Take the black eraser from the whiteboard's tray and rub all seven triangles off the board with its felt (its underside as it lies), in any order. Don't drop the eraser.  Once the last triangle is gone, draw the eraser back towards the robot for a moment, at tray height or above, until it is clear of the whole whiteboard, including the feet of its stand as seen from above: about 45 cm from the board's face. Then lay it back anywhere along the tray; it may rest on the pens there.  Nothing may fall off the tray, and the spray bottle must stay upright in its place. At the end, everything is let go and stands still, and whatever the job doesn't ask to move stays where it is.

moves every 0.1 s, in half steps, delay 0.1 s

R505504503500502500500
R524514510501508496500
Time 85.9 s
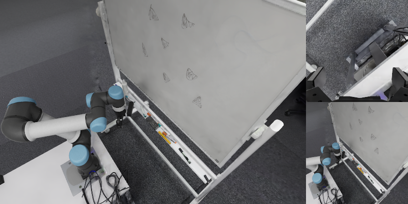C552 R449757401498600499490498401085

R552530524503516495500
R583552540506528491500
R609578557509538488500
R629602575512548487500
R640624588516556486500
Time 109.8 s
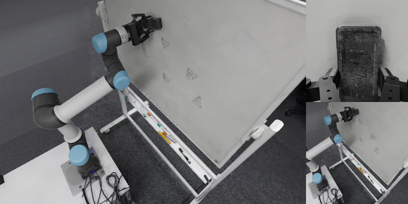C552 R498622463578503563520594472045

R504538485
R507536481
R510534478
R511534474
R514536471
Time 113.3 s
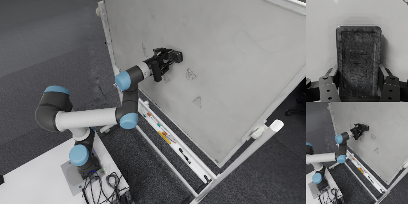C552 R523646431577502563520594472045

R532526463
R532526463
R533526461
R533526461
R533526461
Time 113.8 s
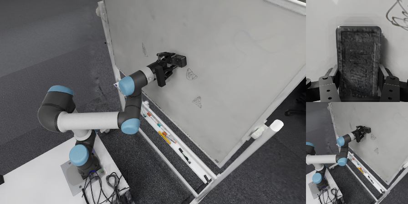C552 R527648425577502563520594472045

R532526463
R532528463
R532528465
R532530463
R532530463
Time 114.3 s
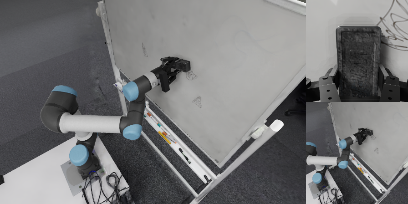C552 R532651420577502563520594472045

R532530463
R532530463
R530530462
R530530464
R530532464
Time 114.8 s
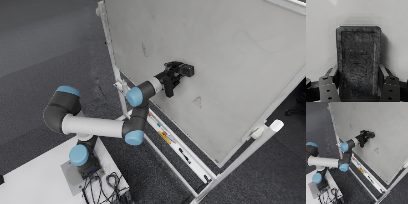C552 R535654415577502563520594472045

R530534464
R530534464
R530534464
R530534464
R530534464
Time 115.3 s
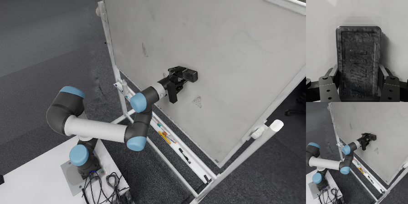C552 R540657409577502563520594472045

R529534466
R529534466
R527536468
R527538468
R527538468
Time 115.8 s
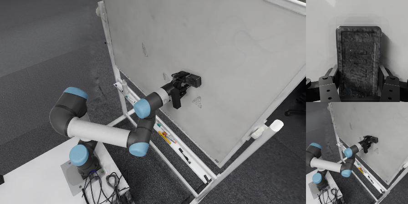C552 R544661404577502563520594472045

R527540468
R527540468
R527540468
R527540468
R527540470
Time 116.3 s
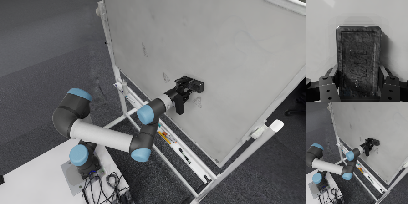C552 R547665399577502563520594472045

R527540470
R525542469
R524542471
R524544471
R524544471
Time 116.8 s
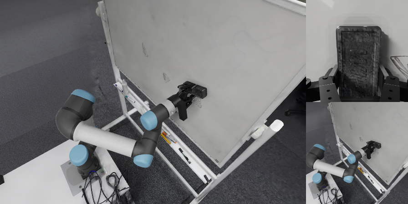C552 R551670395577502563520594472045

R524544471
R524546471
R524544473
R524546473
R521546475
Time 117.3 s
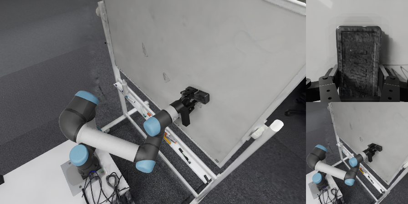C552 R554675390578502563520594472045

R521548475
R521548476
R521550476
R521550476
R521550476
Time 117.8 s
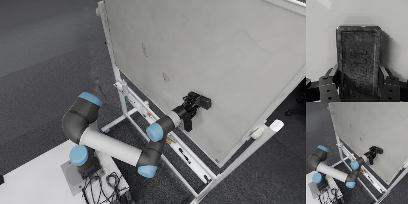C552 R557681386578502563520594472045

R518548478
R515550483
R509552488
R506556493
R505558495
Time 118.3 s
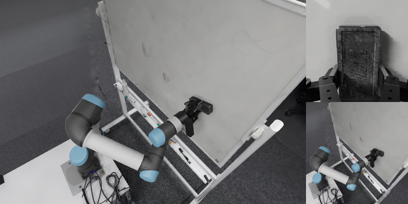C552 R559687383578502563520594471045

R503558497
R502548499
R494540509
R487532519
R480528530
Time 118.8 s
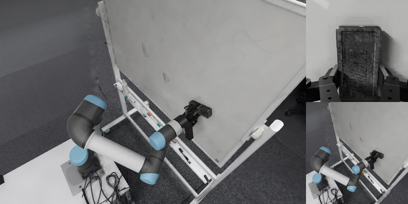C552 R560693382578503563520594472045

R474524537
R468518543
R463514546
R463512548
R467508541
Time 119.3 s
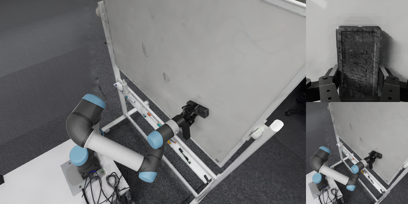C552 R557698386578503562519594472045

R448468557
R430428571
R415392589
R426404576
R422390583
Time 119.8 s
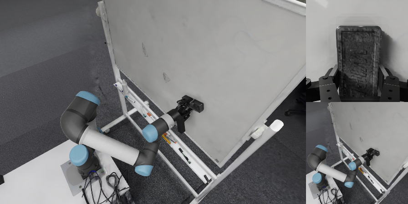C552 R551692393578503563519594472045

R440418563
R457440547
R471460532
R482474522
R500500500500500500490
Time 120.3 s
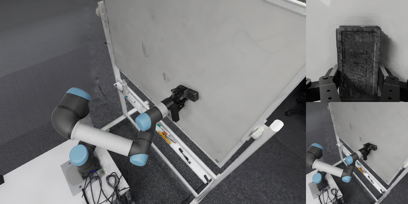C552 R544683401578504563518594472045

R500500500
hold
hold
hold
hold
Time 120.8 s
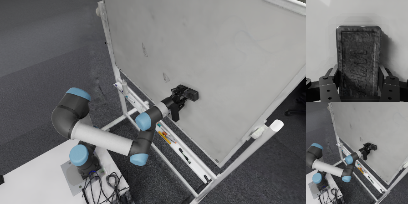C552 R544683401578504563518594472045

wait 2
R491504510
R485508519
R480512530
R474514537
R471512540
R469512541
R468512543499500498490
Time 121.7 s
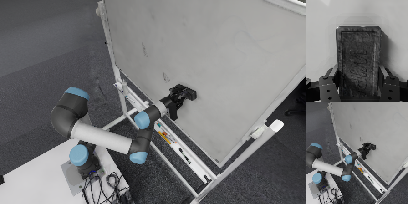C552 R542685404578504563518594472045

R466514543
R466514543
R464516544
R464516544
R462518544
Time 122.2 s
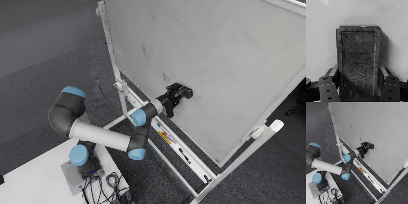C552 R538688410578504562519594471045

R462518544
R462518542
R462518542
R462518542
R462516542
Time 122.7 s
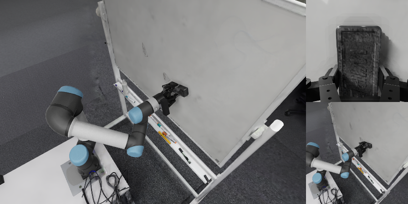C552 R534691415578504562519594471045

R462512544
R462510544
R462508544
R462508544
R462508544
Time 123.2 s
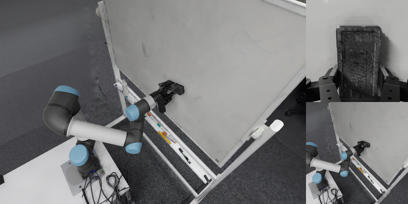C552 R529693420578504562519594471045

R461508546
R465506538
R465502538
R465500538
R463496540
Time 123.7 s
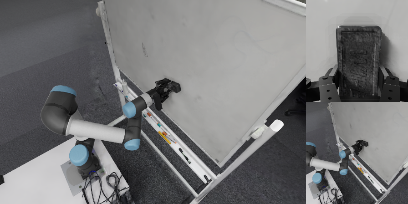C552 R525694426578504562519594471045

R462496542
R460494543
R460494543
R459494545
R468494535
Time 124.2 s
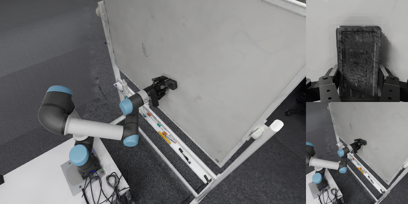C552 R520694431578504562519594471045

R468492535
R468490535
R466486537
R463486540
R463484540
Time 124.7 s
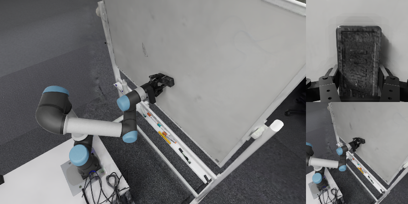C552 R517694436578504562519594471045

R462484542
R462484542
R466486535
R466482535
R466480535
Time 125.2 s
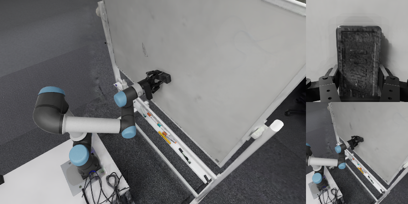C552 R512692441578504562519594471045

R466478537
R465476538
R465474538
R465474540
R465472540
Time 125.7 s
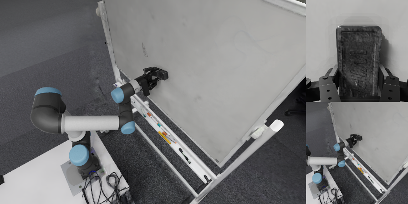C552 R508690446578504562519594471045

R466474537
R466474537
R464472536
R464472536
R464470536
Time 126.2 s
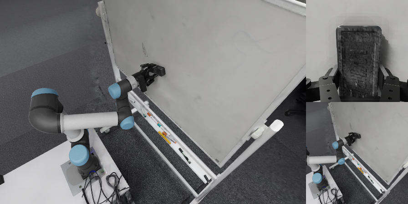C552 R504687452578504562519594471045

R463470538
R463470538
R463470538
R466470537
R466470537
